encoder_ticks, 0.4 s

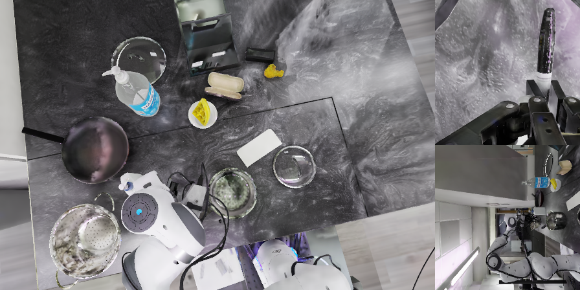R joints 6 -17 34 -136 15 121 -31, 329 316 167, -4 4 -100, -88 48 5, 11. Camera 364 145 935, 15 -2 -99, -23 -97 -2
2119,1854,2440,496,2218,3424,1696,11

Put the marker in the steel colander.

2139,1917,2508,586,2209,3409,1803,0
